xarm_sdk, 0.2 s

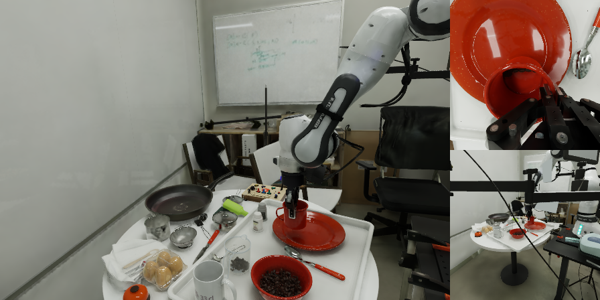R 546 -72 115, -2 0 -100, -8 100 0, 8. Camera 318 734 583, 50 -82 -27, -86 -51 -5
arm.set_servo_cartesian([545.7, -71.6, 115.2, 179.8, -1.3, -175.2])
arm.set_gripper_position(77)

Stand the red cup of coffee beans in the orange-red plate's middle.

arm.set_servo_cartesian([517.5, -94.2, 107.7, 179.9, -0.1, -175.6])
arm.set_gripper_position(0)
